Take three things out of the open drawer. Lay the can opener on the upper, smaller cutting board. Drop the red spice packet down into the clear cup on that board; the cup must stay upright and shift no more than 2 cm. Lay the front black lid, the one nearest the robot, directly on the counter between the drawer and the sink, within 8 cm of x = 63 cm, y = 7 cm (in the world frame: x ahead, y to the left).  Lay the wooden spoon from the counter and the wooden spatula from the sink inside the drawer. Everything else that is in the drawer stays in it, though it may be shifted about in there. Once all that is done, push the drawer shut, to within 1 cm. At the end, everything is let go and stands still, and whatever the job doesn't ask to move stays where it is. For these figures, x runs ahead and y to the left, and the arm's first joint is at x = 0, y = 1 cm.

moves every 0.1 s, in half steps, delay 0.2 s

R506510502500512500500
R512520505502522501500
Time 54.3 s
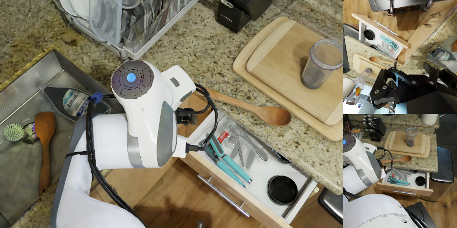C563 R507704349516595525403511519089e485613218

R522532508502536501495
R531542510502546501495
R537548513501554498494
R537550515501556498500
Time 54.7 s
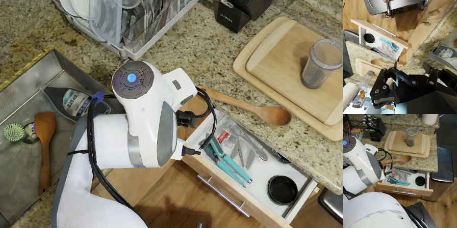C563 R509708350518596523407509536083e483612222

R538550517501556498495
R539548519501556498500
R540544521501556498495
R539542522503556500500
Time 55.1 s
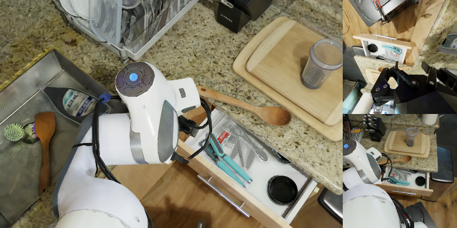C563 R512715350523596518419508558078e480610229

R537542524502556501500
R537544524502556501500
R536544525502556501495
R538544527502556501495
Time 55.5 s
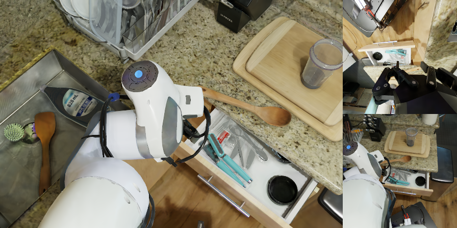C563 R517722351526596512438507578075e480608239

R536546525502556501494
R536546525502558501500
R535546527502558501495
R535546527502556501500
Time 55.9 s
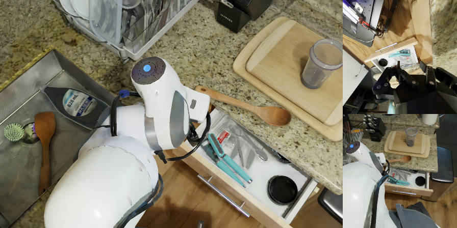C563 R522729353527596505463506593068e482606250

R535548527502556501494
R533548526502556501500
R535548524500556503495
R535548524499556502500
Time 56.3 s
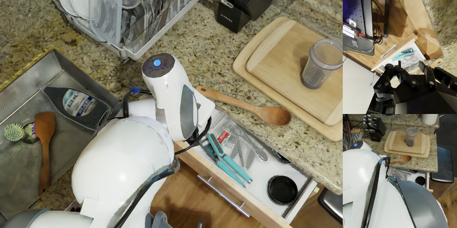C563 R527737355527596498494503600062e488606261

R536548523499558502495
R534548521499558502500
R533546520497558503500
R534546518497558503500
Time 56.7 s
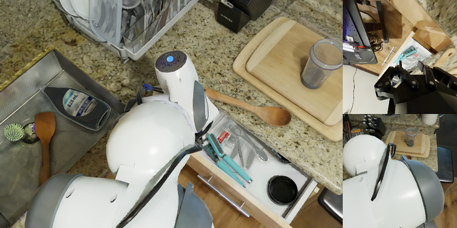C563 R530743357524597493519502598057e495608269

R537546518499556502495
R541546516497556500495
R542548515497558500494
R541548516496558502500
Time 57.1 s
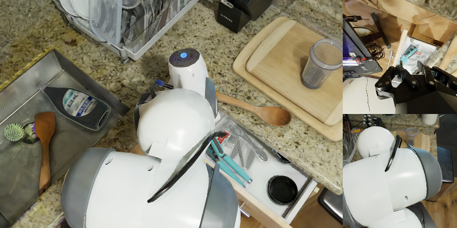C563 R534750359520597488546502589051e503611277

R541548516497558503495
R538548517497556503500
R528534513497540500500
R524532512496538502500
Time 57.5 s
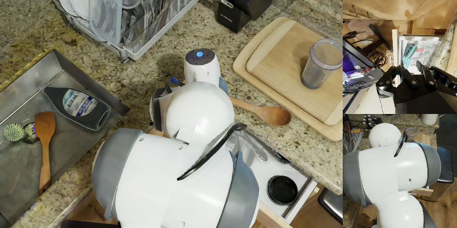C563 R539757360514598484569502572046e510614284

R519526511496536502500
R518524510499536502500
R515516507497528503500
R510514506497524503495
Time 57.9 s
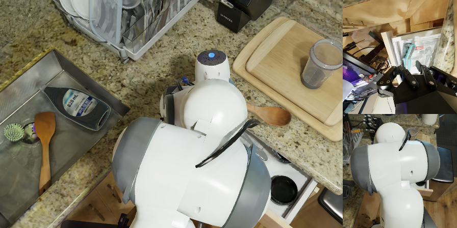C563 R542762362511598482581502559046e515618288

R509512508497522503495
R509514508499524502500
R509514508497524503500
R509516508497524503500
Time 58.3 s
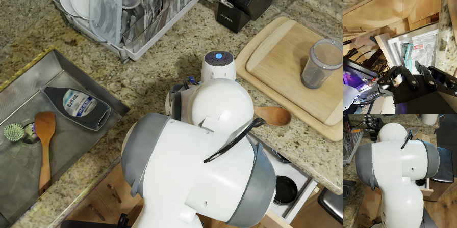C563 R544764362508598481586502550041e517620290

R506512508497520503500
R505508507497514500500
R500502506497508500500
R499498504
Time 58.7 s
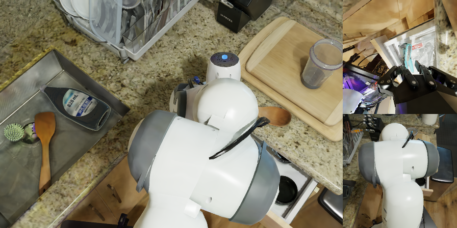C563 R545767362506598481590503542041e519621292

R499496504
R500496503
hold
hold
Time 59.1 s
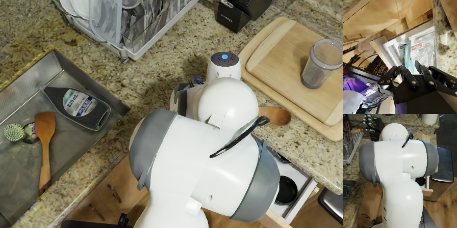C563 R545767363506598480591503541041e519622292

hold
hold
hold
hold
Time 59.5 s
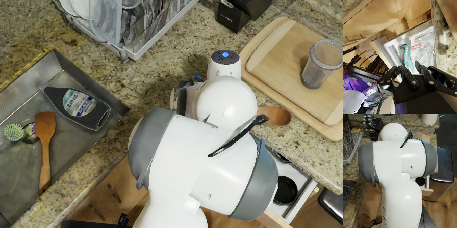C563 R545766363506598479591503540041e518622293

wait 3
R501508498
R503518497
R505538494
R508556491
R509570492
R511578493
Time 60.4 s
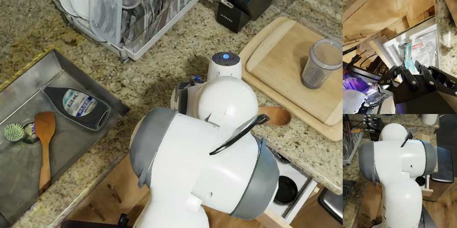C563 R545770361504597478592505540041e520623294

R510574495
R508566496e504530535
R507550501e497524531
R506536505505498497500
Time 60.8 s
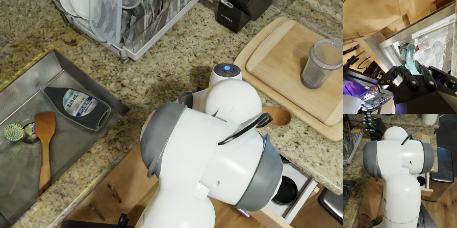C563 R546780359503597477592506539041e522627298

R501520508
R502510510
R501504508
R501502508
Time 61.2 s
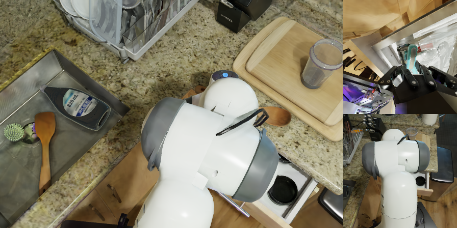C563 R546784358505597477592505540041e522630301

R499502507506500500460
R498502509506502500460
R499502504503500500463
R497502500503500500473e486498507
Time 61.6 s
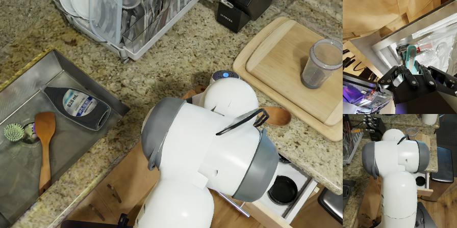C563 R547784359505598479592504540027e522630302

R497502500501500498474e484498507
R496502499501500498474
R500496500507498485474
R505488504513498472490
